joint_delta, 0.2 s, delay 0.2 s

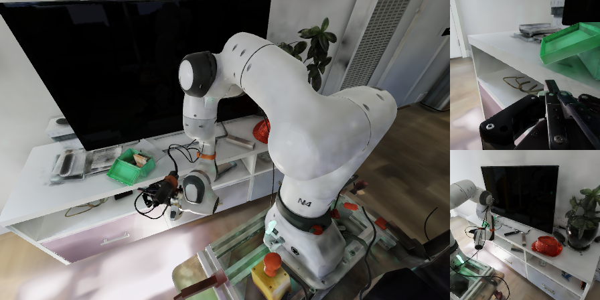R joints 3 78 16 -114 146 95 -20, 483 347 195, 74 66 -9, 66 -75 -1, 0. Camera -129 297 898, 62 -38 -68, -52 -85 0

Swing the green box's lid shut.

R508485514523517534512500
